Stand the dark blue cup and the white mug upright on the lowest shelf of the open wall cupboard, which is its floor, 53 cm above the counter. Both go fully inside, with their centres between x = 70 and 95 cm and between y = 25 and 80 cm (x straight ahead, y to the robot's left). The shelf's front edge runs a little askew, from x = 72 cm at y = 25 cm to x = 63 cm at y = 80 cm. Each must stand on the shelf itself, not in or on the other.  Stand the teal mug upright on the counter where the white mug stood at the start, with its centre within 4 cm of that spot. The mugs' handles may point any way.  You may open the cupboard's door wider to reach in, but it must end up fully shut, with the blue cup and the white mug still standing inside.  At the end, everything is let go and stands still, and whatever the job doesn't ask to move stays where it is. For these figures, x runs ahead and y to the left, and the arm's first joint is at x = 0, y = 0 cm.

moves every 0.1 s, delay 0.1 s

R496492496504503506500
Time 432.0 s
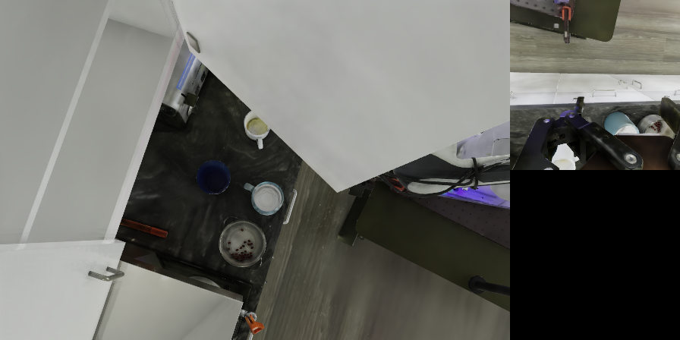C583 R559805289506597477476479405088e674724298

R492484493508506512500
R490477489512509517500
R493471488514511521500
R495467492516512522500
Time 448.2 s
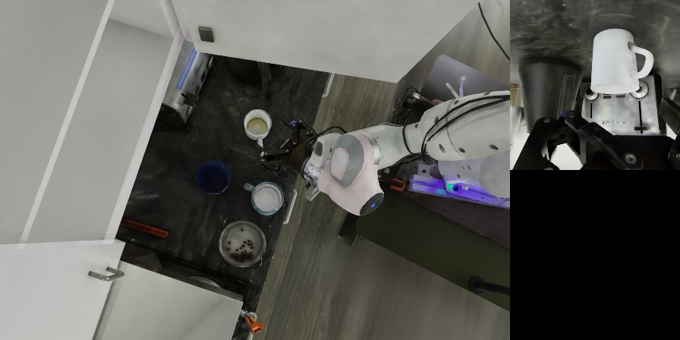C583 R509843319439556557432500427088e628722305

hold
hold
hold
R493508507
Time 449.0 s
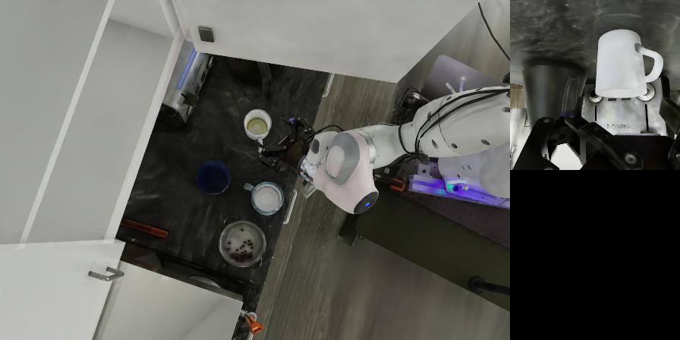C583 R508847323442556559429502429088e623724308

R483515511
R486510507
R488508506
R490505505499498503500
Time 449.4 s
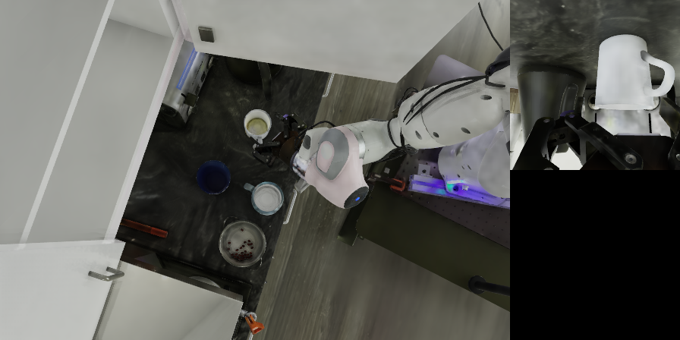C583 R505851326443557559430503429088e618726311

R490505506499498503500
R491505506499498503500
R491505507499499503500
R491506507499499503500
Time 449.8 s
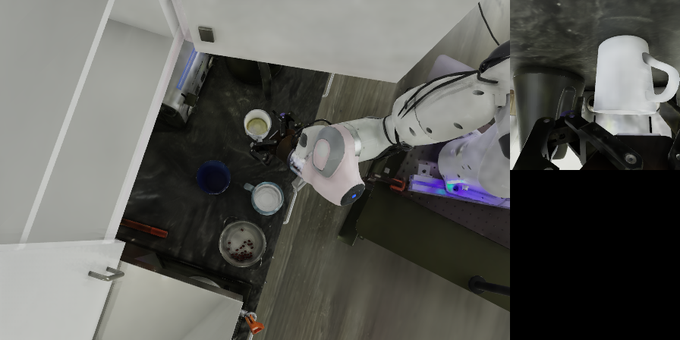C583 R503852327443557559430503429088e616727313

R492504505499499503500
R493503503499498503500
R494501502499498503500
R495500502499498503500
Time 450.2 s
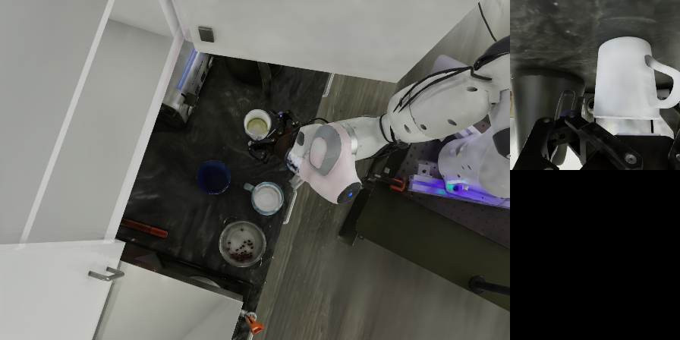C583 R502854328443557559430503429088e614728314

R496499502499499503500
R496499502499499503500
R497499501
hold
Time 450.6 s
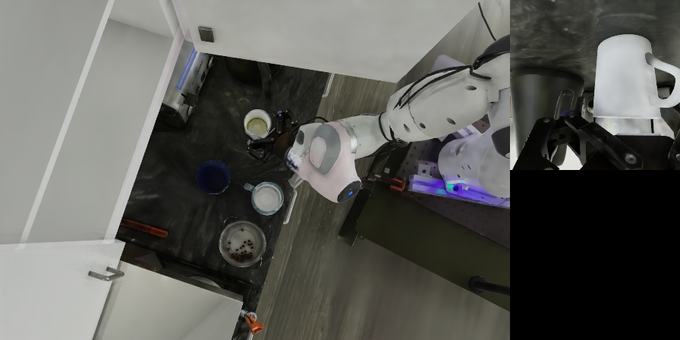C583 R501853329442556559430502429088e614728314

R499500498
R499500497
R500500498
hold
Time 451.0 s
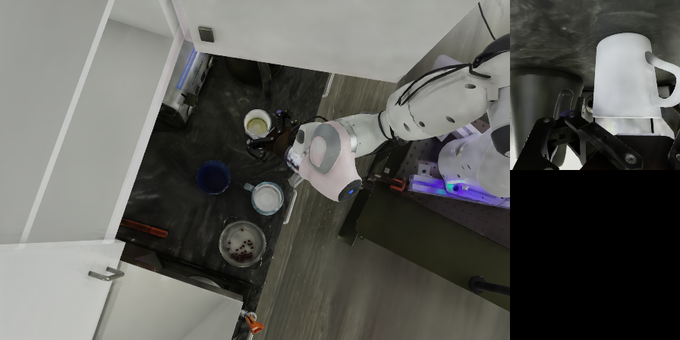C583 R501853328441556558430501428088e614728315

hold
hold
R500500500500499500460
R500500500500499500460
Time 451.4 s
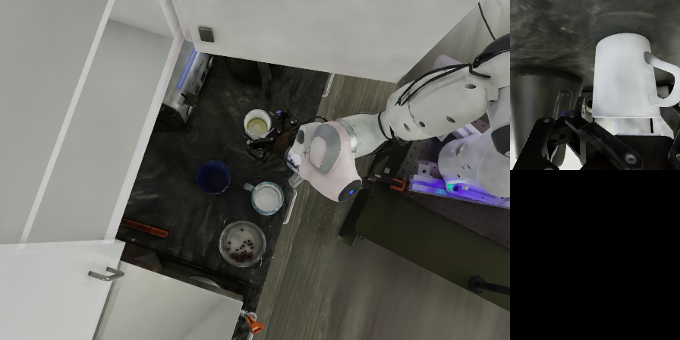C583 R501853328441556558431501428086e614728315

R501500500500500500460
R501501500500500500460
R501501500500500500460
R501501500500500500460
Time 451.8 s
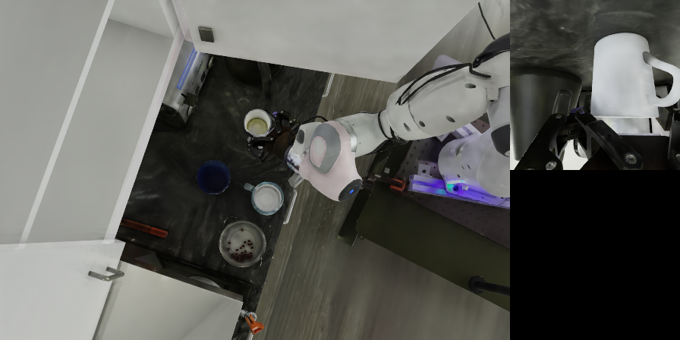C583 R501853328440556557431500428072e614728315

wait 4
R502490501
R503480501
R506458498
R510436494
R509437496
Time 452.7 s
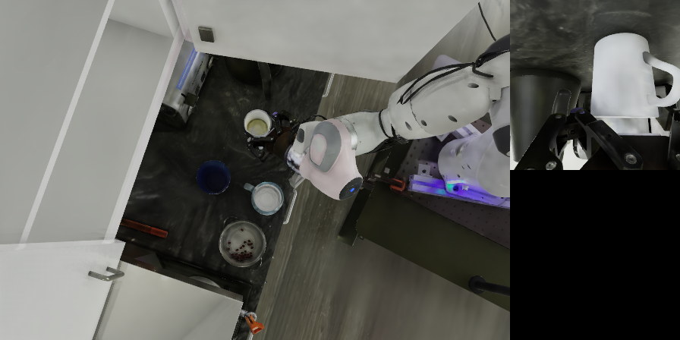C583 R501850327441559555431499428072e617727313

R509447498504500502490
R511466501504501501490
R513482502503502499490
R510489503502502499490
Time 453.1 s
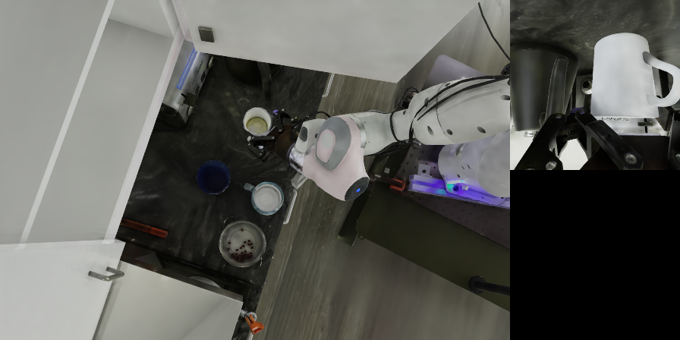C583 R501840326439557556432499427072e624724309

R508488502
R506487502
R505487501
R503491501
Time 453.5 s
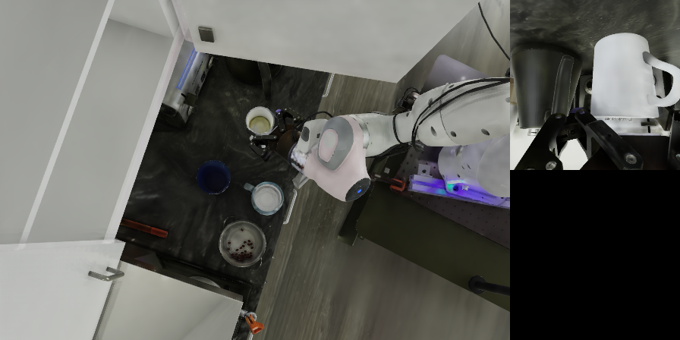C583 R502838327440556557431500428072e626723308

R502496501
hold
R499503500
R498503500
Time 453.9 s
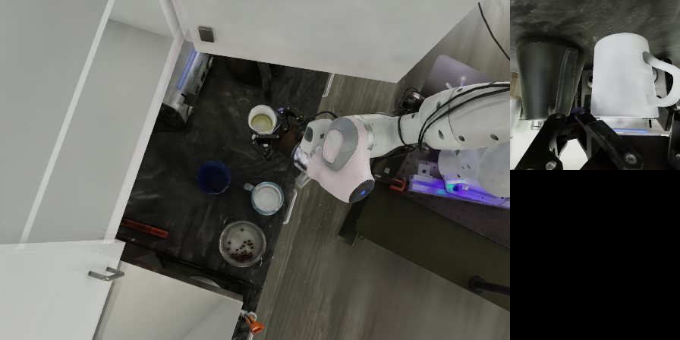C583 R504837327440555558431501428072e628722306

R497503499
R497502499
R497502499
R497502499
R497502499
R497502499
R497502499
R497481489500496500490
R497459480500492500490
R498437476501489501490
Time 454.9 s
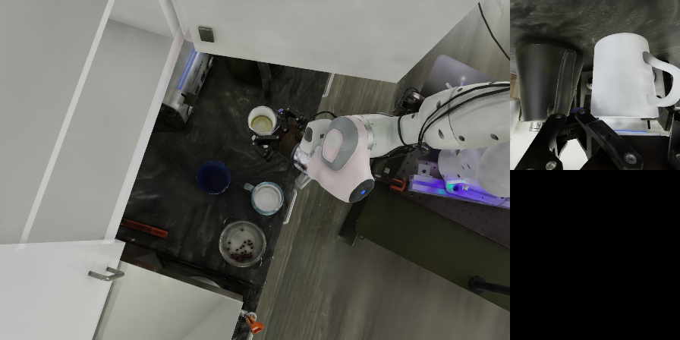C583 R502836324440558555433500426072e630722305

R502419477503487503490
R508410482504487504490
R512410487505488505490
R516414490505489505490
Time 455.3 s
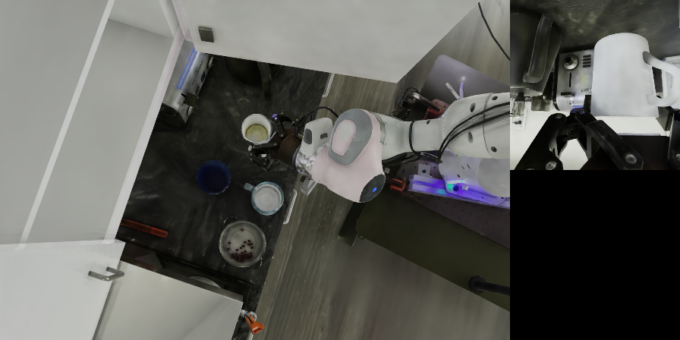C583 R499812316431557545444499417072e642721298

R517419489505489505490
R515422486504488504490
R513424484504487504490
R507426484503486503490
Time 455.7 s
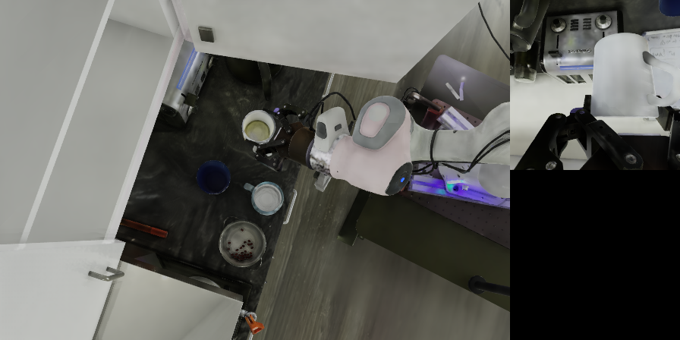C583 R500787312424553537456500410072e656721294

R501428484501486502490
R490431487500486500490
R480432490500486499490
R470437498500489496490
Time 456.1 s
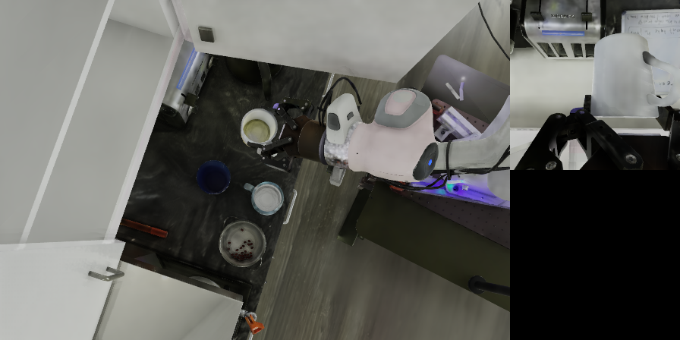C583 R499764307417550525471499404072e663721300

R462441502500491495490
R455444504499494494490
R449446505499497494490
R447446506500500494490
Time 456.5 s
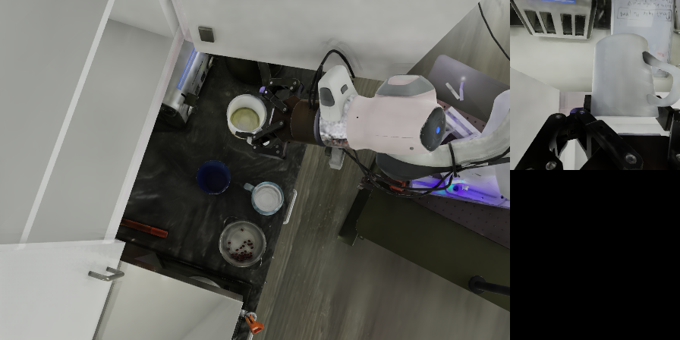C583 R491743309417553518478499402072e659720307

R446445506501503495490
R442446507501505496490
R438448507500506497490
R437462508500506497490
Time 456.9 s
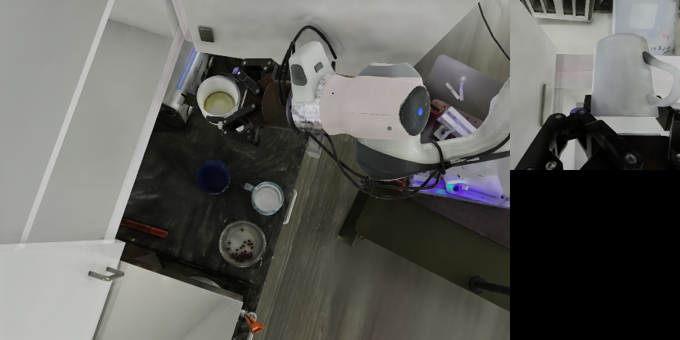C583 R479724312419554521474499403072e645720308

R436475509501505497490
R437485509501504497490
R450493507501503498490
R452500510501502498490
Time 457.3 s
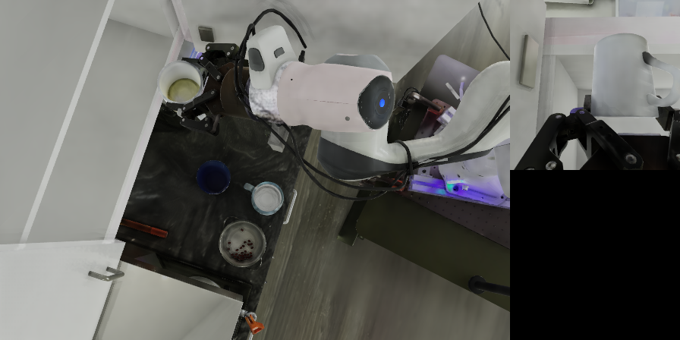C583 R464716314420555524470499404072e628723306

R452505513
R449507517501502498490
R459507514502502498490
R459509511
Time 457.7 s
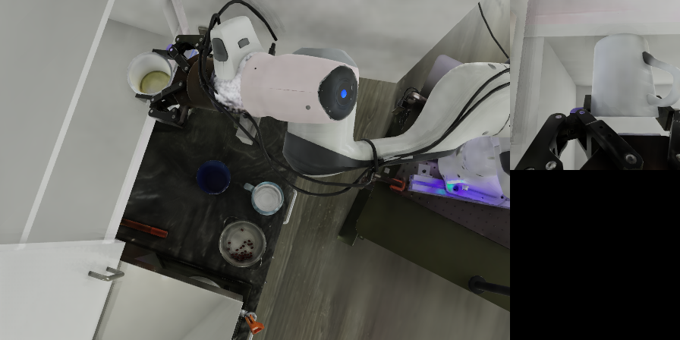C583 R453716318420555525469499405072e614728305

R462510508
R465509507
R468509507
R471509506
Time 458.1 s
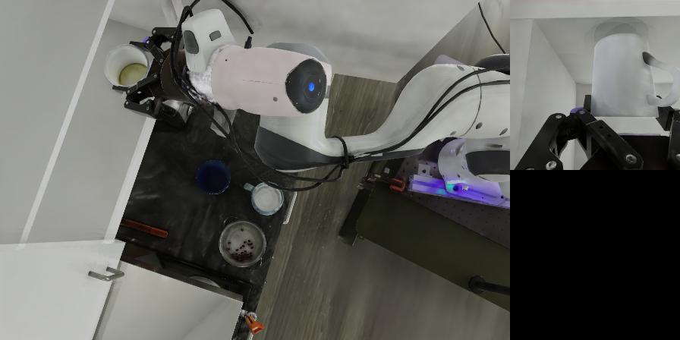C583 R444717321421555526469499405072e604734306

R475509504
R479509502
R485511500
R489514499
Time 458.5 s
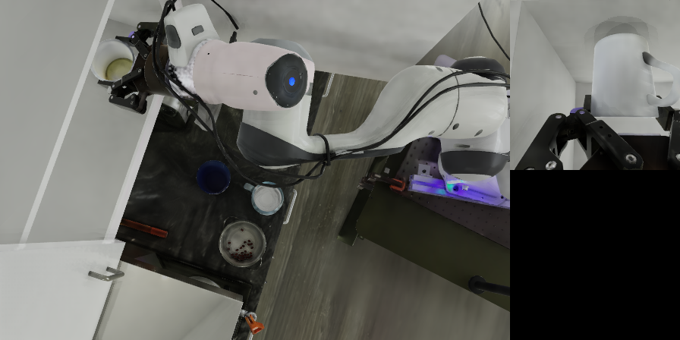C583 R439718323421555526469500405072e597739306

R493517498
R495518498
R496517497
R496515497
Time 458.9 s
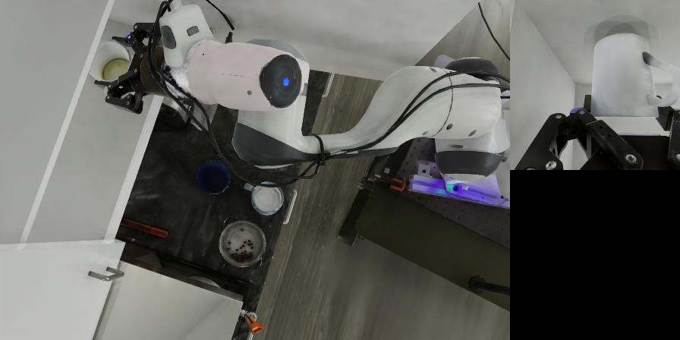C583 R438719323421555526469500405072e595740307

R497514498
R498512498
R498511498
R498511498
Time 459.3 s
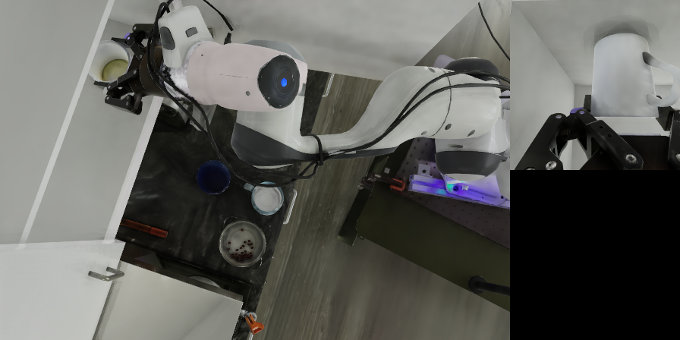C583 R438720323421555526469500405072e595740307

R499510498
R500506499
R501504500
R502504500
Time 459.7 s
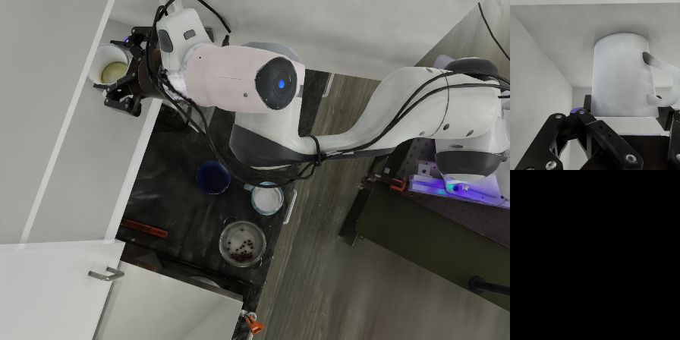C583 R437722322421556525469500405072e595740306

R502504500
R502504500
R502504500
R502504500
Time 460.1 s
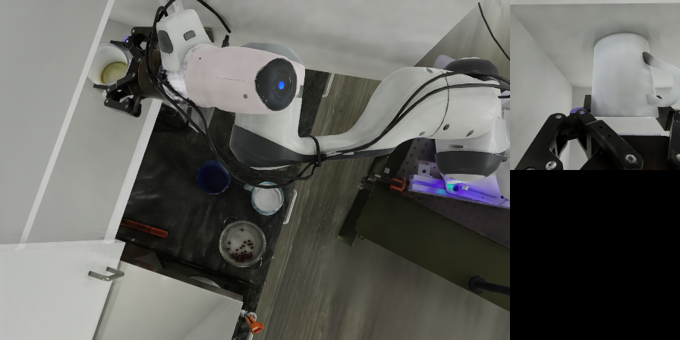C583 R437722322421555526469500405072e595740306

R502504500
R501504500
R501504500
R501504500
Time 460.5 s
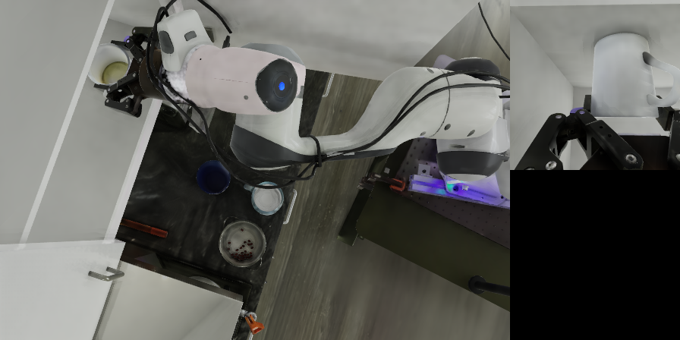C583 R437722322421555526469500405072e596740306

R500504500
R500504500500500499515
R500504500500500499515
R500504500500500499515
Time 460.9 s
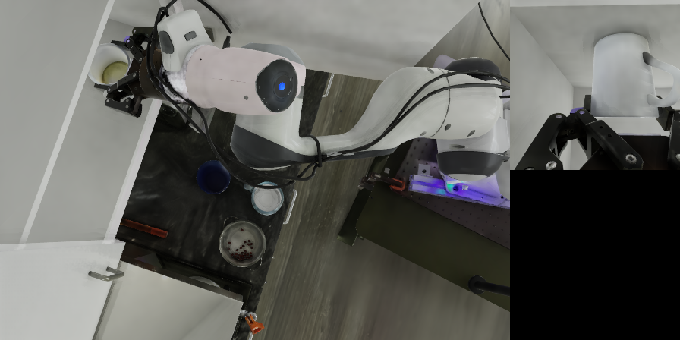C583 R437722322421556526469501405077e596740306

R500501500500500500510
R500492500
R501487500
R501487500
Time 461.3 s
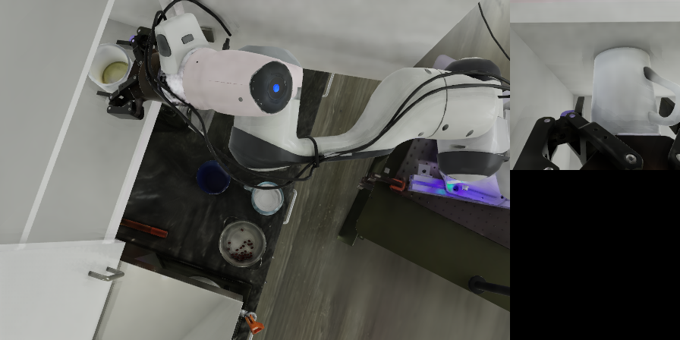C583 R438725322423558526469501405087e596739306

R499491500
R498495500
R497498500
R496500500
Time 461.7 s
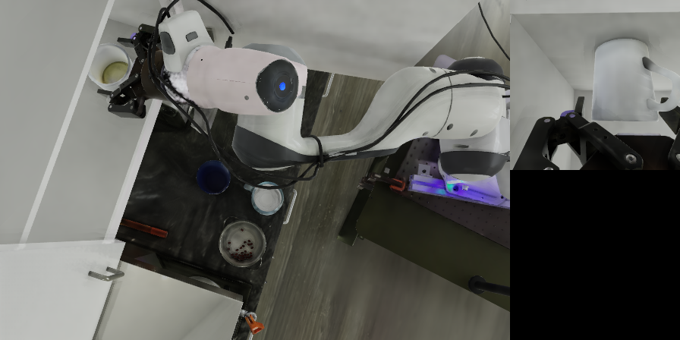C583 R438723322422556526469501405087e597739306

R511492495
R525483490
R538480486
R549480483
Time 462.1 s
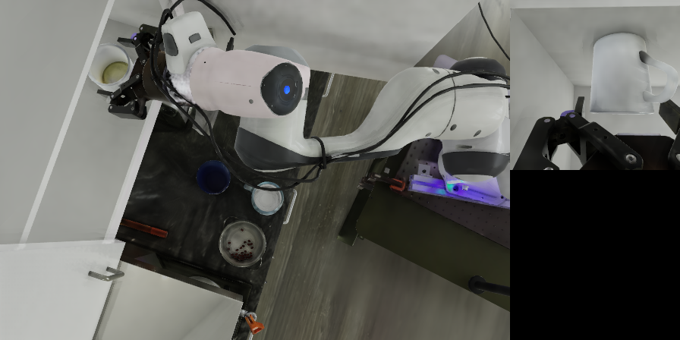C583 R441718321421554527468501405087e600736306

R544487486
R546495487499499497500
R548500487499499497500
R541504489
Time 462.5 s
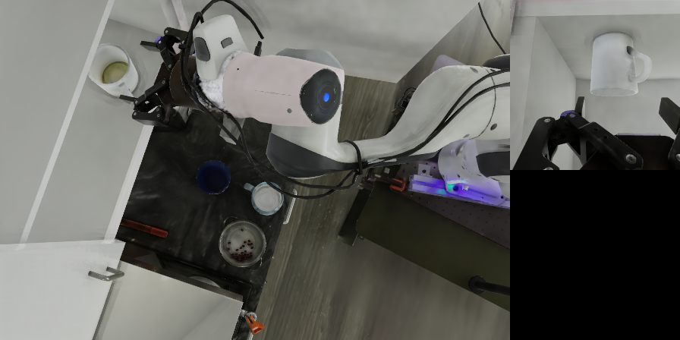C583 R453712317421555527468500405087e612729305

R537518486499498496460
R532531484500497495460
R529542482500496494460
R523536486500497495476
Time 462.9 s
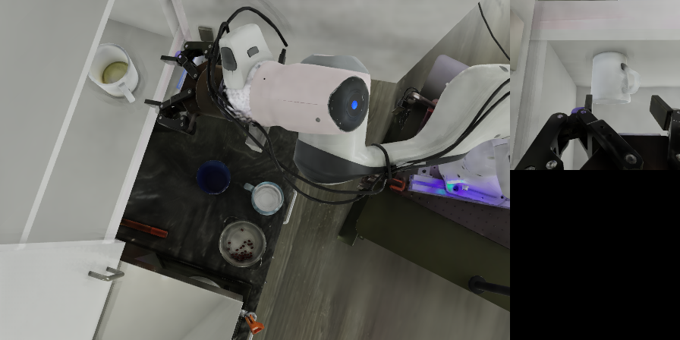C583 R461718313422558525470501405055e622724305

R524536486500497495491
R525535486500498496500
R527539484500498495500
R524530487500498497500
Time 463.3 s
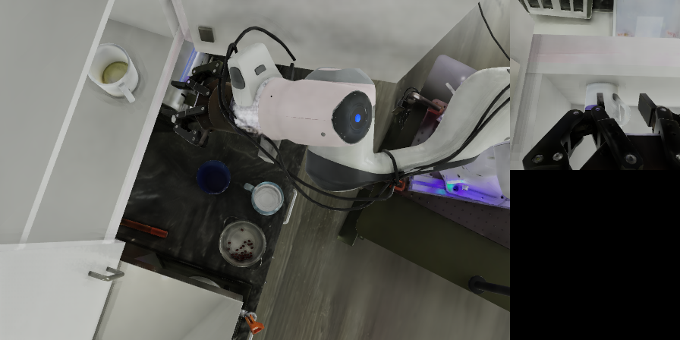C583 R466729309425562523473503404046e628722305

R525530486500498496500
R527531486500498496500
R528535483500498495500
R524527487500498497500
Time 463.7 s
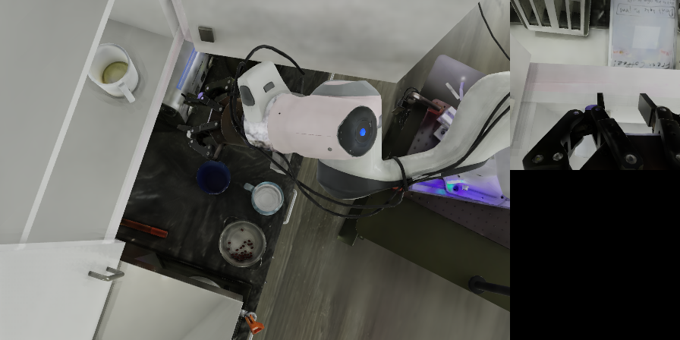C583 R471739304427565522475504403046e634721305

R525528486500497497500
R526529486499496496500
R529533484499496495500
R524525487499497496500
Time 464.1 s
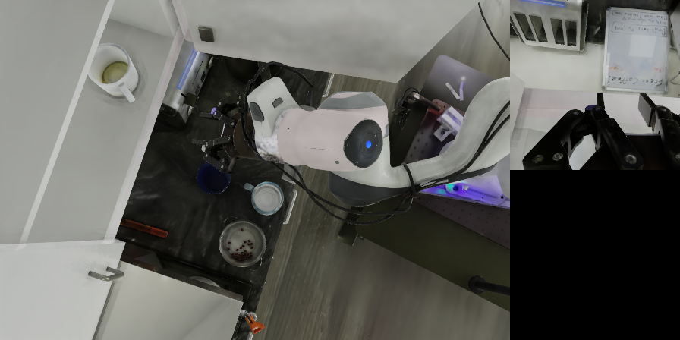C583 R477749300430568520478505403046e639720305

R525526486499496496500
R526528485498495496500
R529533483498494495500
R524525486498495496500
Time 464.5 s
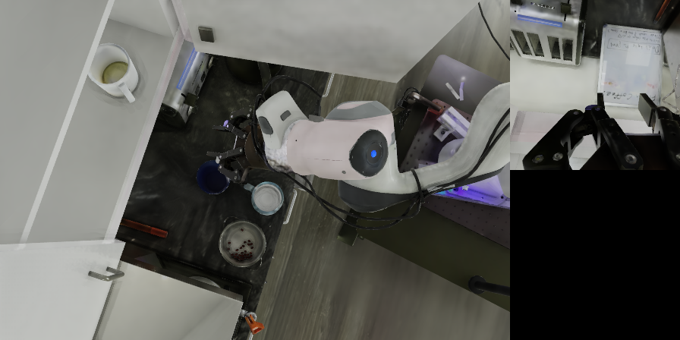C583 R483758296432571518481506402046e643720305

R525526486497494495500
R525528485497493495500
R527533484497491494500
R522525487497493496500
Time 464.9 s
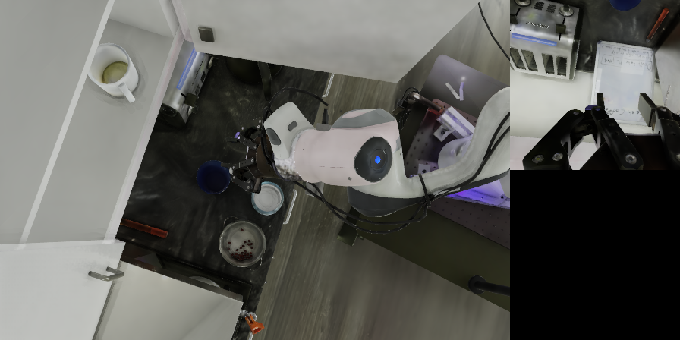C583 R488768292435575514486506401046e646720306

R522526488497493496500
R522528488497493495500e513500509
R524533486497492494500e512500510
R520525489497493495500
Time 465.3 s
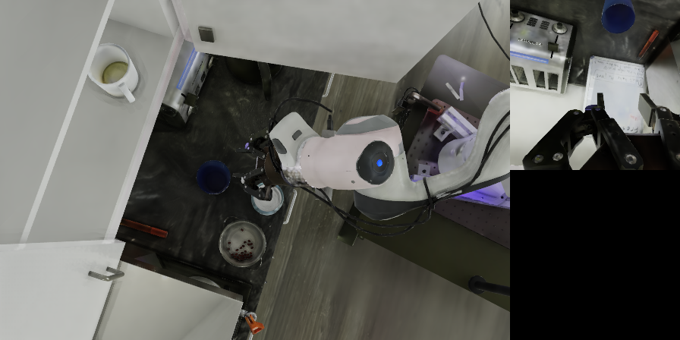C583 R494779289439578510491506401046e648719306

R520525488497493495500
R521527487496492494500
R523531485496491494500
R518522488496493495500
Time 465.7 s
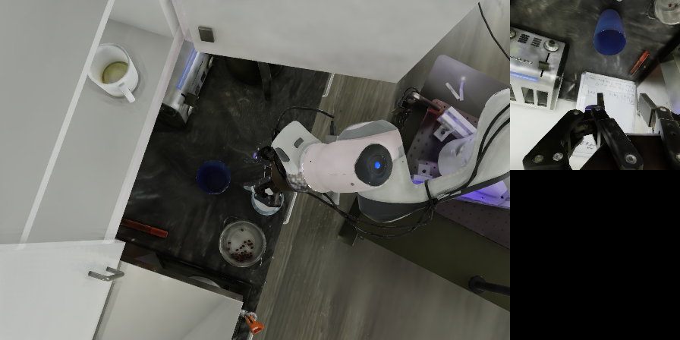C583 R499789285444582506498505400046e649719308

R519523487497493494500
R521524484497493493500
R523529481496492492500
R518522485497493493500
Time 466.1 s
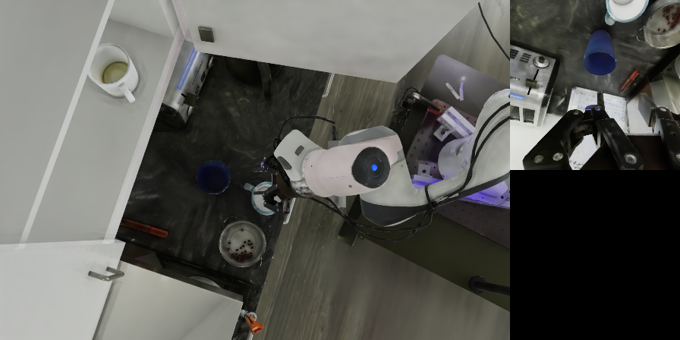C583 R504799281449586502504504400046e649720308

R518523486497493492500
R517526485497493491500
R519532482497493490500
R514525485498494491500
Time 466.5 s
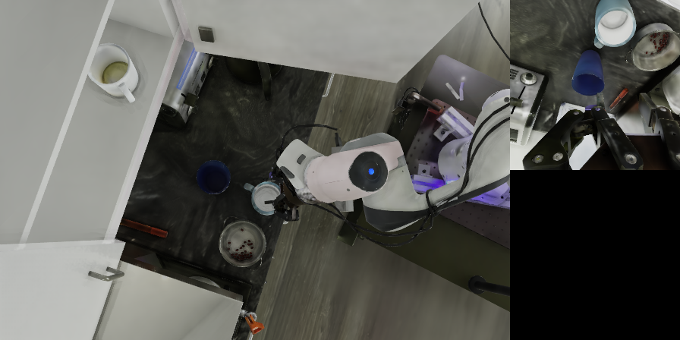C583 R510808277456590498510503401046e648720308

R511528485498494491500
R510532485499494490500
R510536484499494490500
R507530486499495492500
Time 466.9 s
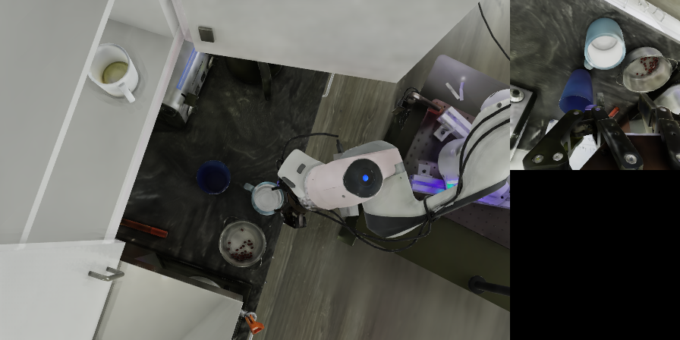C583 R515818273463593497515502401046e646720307

R503527489498495493500
R500523491498496495500
R498521493498497496500
R497519494498498497500
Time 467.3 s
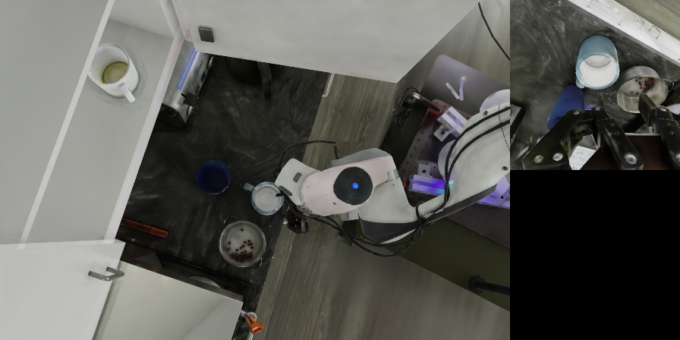C583 R518826271469595497518503402046e642720306

R496516494497498498500
R496512494497498499500
R496510494497498499500
R496509495497498499500
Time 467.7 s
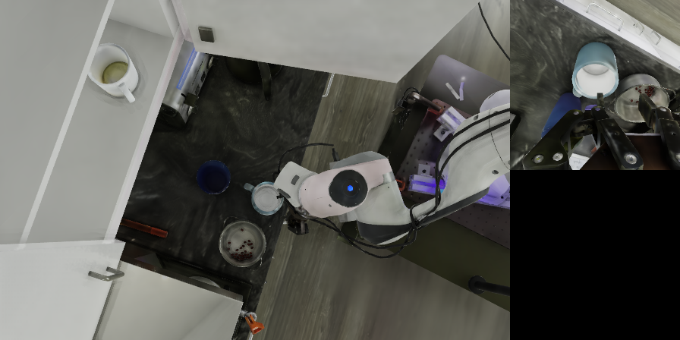C583 R518831270471595497518502402046e640720305

R496509495497498499500
R495509495497498499500
R495507495498498499500
R494504495
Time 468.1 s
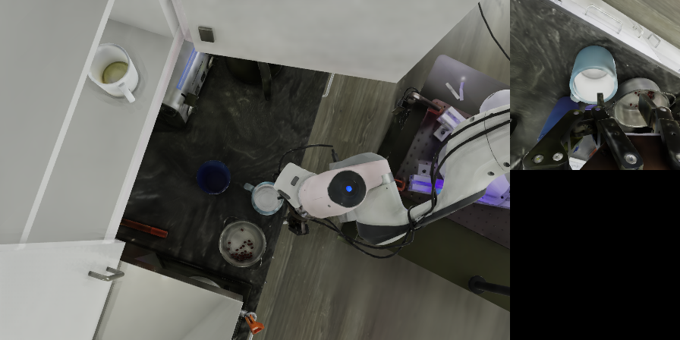C583 R519833270471596496519502402046e638720304

R494501496
R493500496
R493499497
R493499497
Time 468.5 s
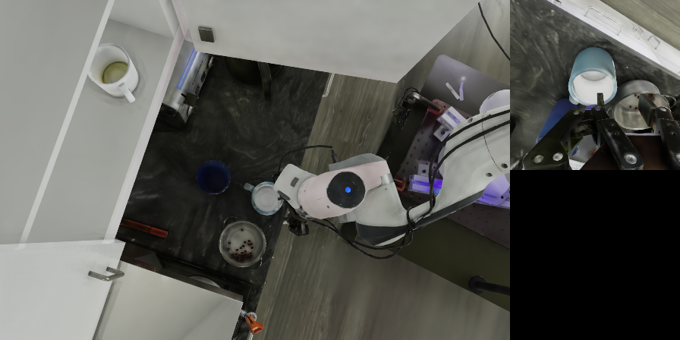C583 R519834270472596496520502402046e638720304

R494499497
R494499497
R495499498
R496500498
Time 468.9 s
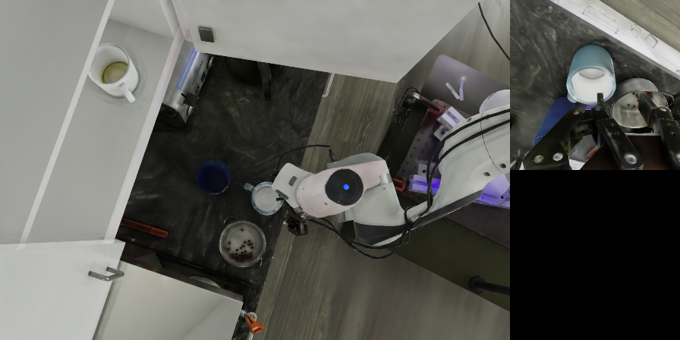C583 R518834269472596494521500402046e637720304

hold
hold
hold
R502499501
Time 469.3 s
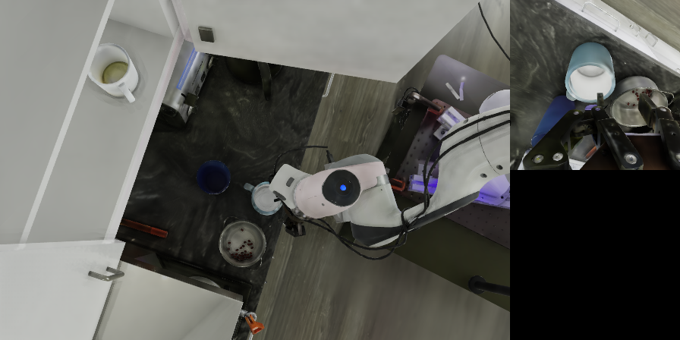C583 R517834269472596494521500402046e635721303

R502499501
R502499501
R502499501
R502499500
R502499500
R502499500
R498513500
R494528499
R491539499
R490537499
R490536499
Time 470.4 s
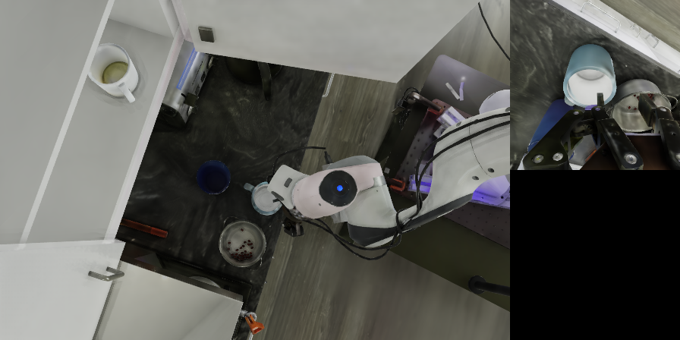C583 R516841269472596494521500402046e632722302

R490530498
R490524498
R490520498
R490517498
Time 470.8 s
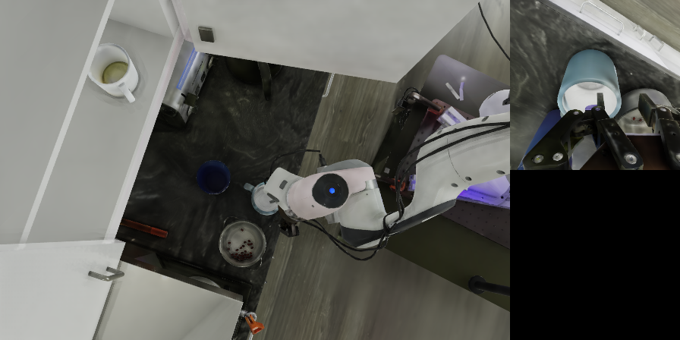C583 R515849269473596494520500402046e626723299

R491514498
R491513498
R492512498
R492513498
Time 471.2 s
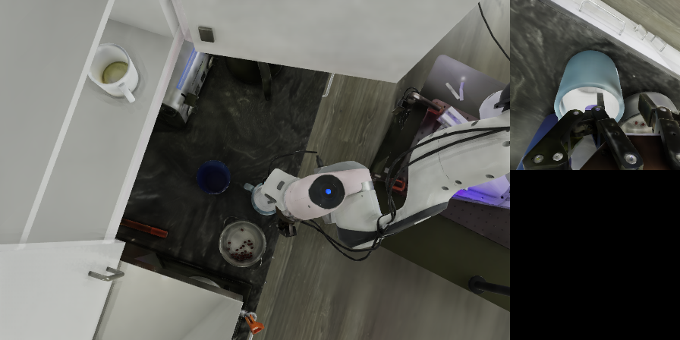C583 R513852268473596494520500402046e623724298

R492513498
R493510498
R494507498
R495504498
